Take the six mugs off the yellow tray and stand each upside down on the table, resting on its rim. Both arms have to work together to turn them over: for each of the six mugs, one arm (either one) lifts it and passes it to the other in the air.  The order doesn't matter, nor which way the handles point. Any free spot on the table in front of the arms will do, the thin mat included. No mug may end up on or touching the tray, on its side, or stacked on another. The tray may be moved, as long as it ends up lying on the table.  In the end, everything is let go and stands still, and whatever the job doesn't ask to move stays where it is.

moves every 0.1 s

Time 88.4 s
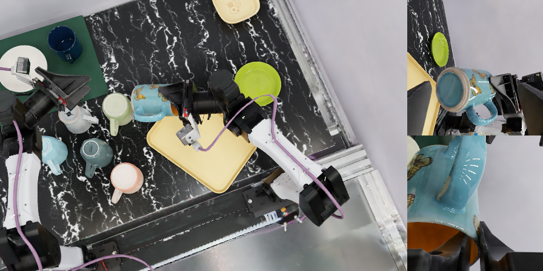C577 R468756333402519502482403517009 L426753340566513574522402498088

R479435499522485534492 L523493504503505474500
R486448500517489526492 L515506499498504481500
R491458501514493520492 L510516497494504486500
R496458499513495516492 L506515497493503492500
R499459499513496514492 L503513497494502495500
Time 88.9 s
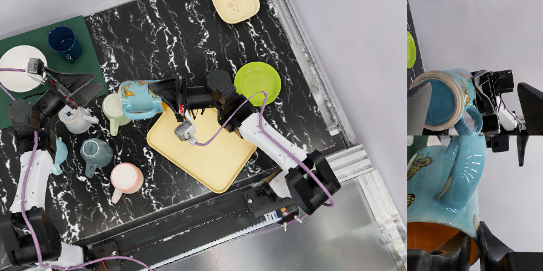C577 R463753335400504495495401513009 L431753342569499572503400496088

R501459498513497513492 L502512497495502497500
R501459498513497513492 L501513497495502498500
R502461499513498512492 L501514497495502498500
R502462499512498512492 L501515497494502498500
R502464499512499511492 L501514498495502499500
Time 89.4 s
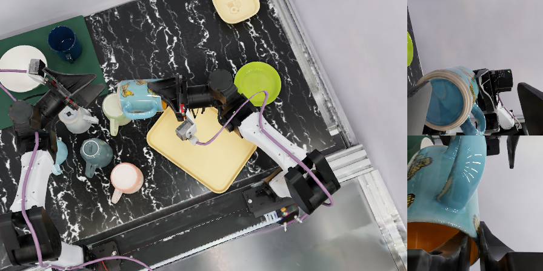C577 R463751334400501493498401511009 L431754341570499571501400498088

R501468499511499510492 L501510499496501499500
R500472499510500508492 L500505499
R500476500508500507492 L500502499
R501481501506501505492
R500484501505501504492
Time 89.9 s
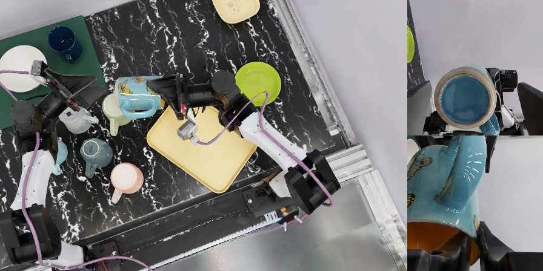C577 R463746334400495492504400505009 L432756341571500571500400500088

R500488501504501503492
R500491501502501502492
R500493501
R500497501
hold
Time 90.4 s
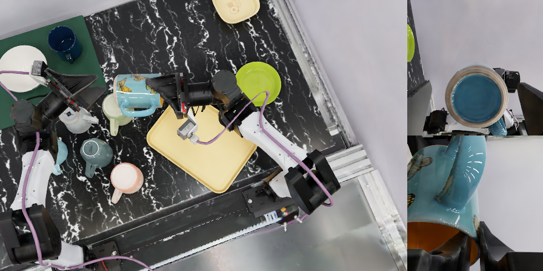C577 R463743334401493491507400502009 L432757341571501571500400501088

hold
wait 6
L503498509501494500500
L506497518500488499500
L518497519500489499500
L528497517500491499500
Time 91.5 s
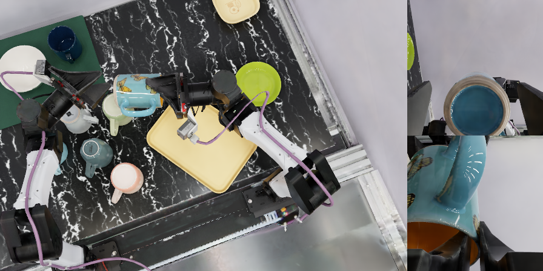C577 R463743334401493491507400502009 L435757344567501575500400501088

L535497503501501500500
L538498491501509500500
L530498479501516500500
L523499471501522500500
L512499476501518500500
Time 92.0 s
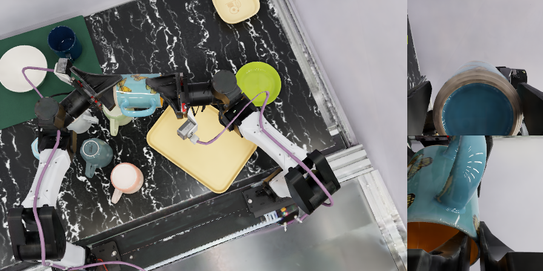C577 R463743334401493491507400502009 L447757340575501566500400502088

L505499483501512500500
L502498490501507500500
L499498495501504500500
L498499497
L498499498
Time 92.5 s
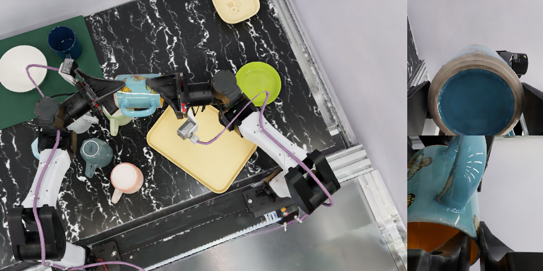C577 R463743334401493491507400503009 L449757337581501559499400502088

L497498499
L497498500
L497498500
L497498501
L498498501
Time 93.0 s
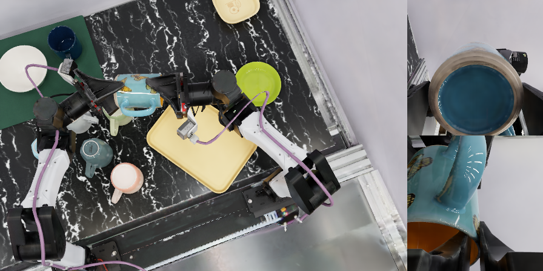C577 R463743334401493492507400503009 L449757336581501559499400502088

hold
hold
hold
hold
hold
hold
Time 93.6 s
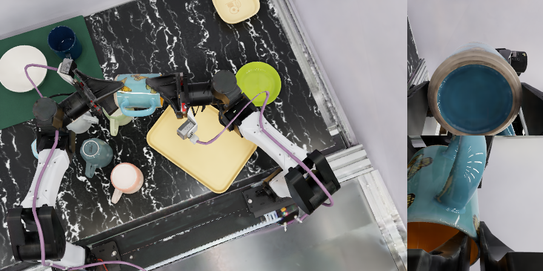C577 R463743334401493492507400503009 L448756336581500559499400501088

R500498499501500500492 L500499501500499500460
R501497499 L500499501500499500460
R501497499 L500499501501499501460
R501497500 L500499501501500501460
R500497500 L500498500501500501460
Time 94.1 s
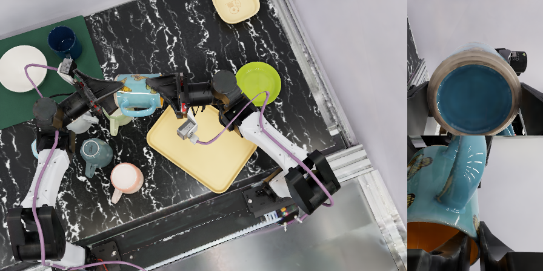C577 R463743334401493492506400503009 L449756336581500559499400501085

R500497500
R500498499501500500520 L500498501
R500498500501500500520 L500498500
R501500499500499499519
R499508499498498497500 L500496501
R508516500495499494500 L500500500500500500490
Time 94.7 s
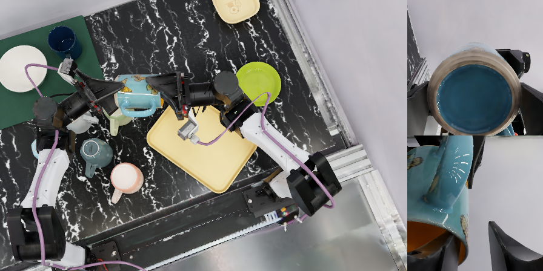C577 R463741333401492492508400500029 L449757336581501558500400501085

R517522500493499492500 L501503499498501501490
R535528506491507487500 L495511493496502506490
R549535511489514482500 L489518486494503510490
R553537516491525478500 L479526468494503518490
R552535519495533475500 L470530451496503524490
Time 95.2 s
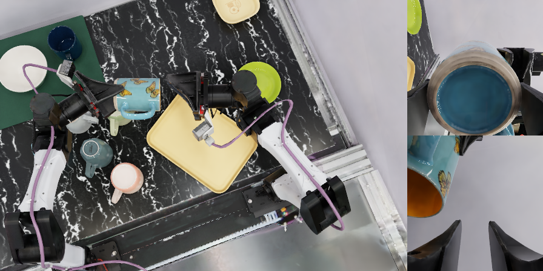C577 R478739335400500507500400498029 L445762335580513558512401506085

R540536516493533475500 L466527430500504530490
R531543517489532474500 L471521411504508534490
R522546512487526477500 L474518403505511536490
R519543507487520480500 L474521402502512536490
R517538503488514484500 L468522409497511536490
